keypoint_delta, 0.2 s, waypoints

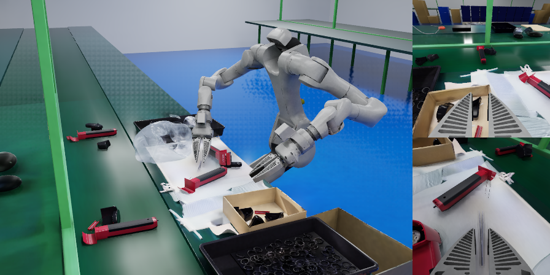R -28 769 1807, -7 75 -66, -99 0 11, 27. L 175 647 1368, -80 57 -19, -23 -1 97, 31. Camera 803, 0 34 94, 100 0 0

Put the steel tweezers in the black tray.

R500505495504500499495500500 L500500500499500504501500495
